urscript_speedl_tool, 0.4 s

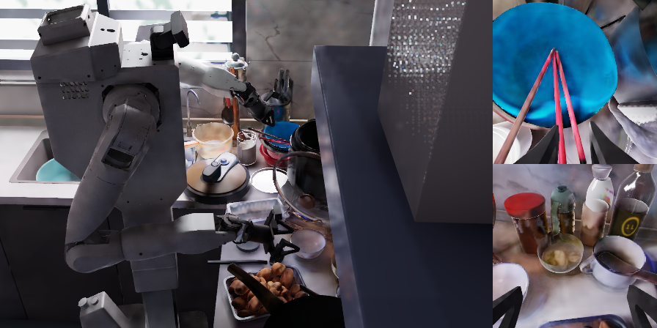R 145 1141 1247, 94 33 11, 13 -3 -99, 89. L 101 1120 1937, 54 82 21, 52 -13 -84, 25. Camera 1356, 0 56 83, 100 0 0

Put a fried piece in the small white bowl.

speedl(in_tool([-0.041, 0.006, -0.017, 0.30, -0.34, -0.29]), a=5) # right
rq_move(70) # right
speedl(in_tool([0.000, 0.000, 0.000, 0.00, 0.00, 0.00]), a=5) # left
rq_move(181) # left
